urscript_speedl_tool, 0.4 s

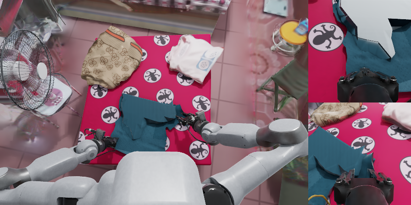R 146 1210 340, -45 74 51, 86 20 47, 38. L -223 1246 202, 33 88 33, 89 -19 -41, 0. Camera 1277, 0 94 33, 100 0 0

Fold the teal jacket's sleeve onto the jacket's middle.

speedl(in_tool([0.011, -0.007, -0.037, 0.00, 0.00, -0.02]), a=5) # right
rq_move(0) # right
speedl(in_tool([-0.001, 0.002, 0.000, 0.00, 0.00, 0.00]), a=5) # left
rq_move(255) # left
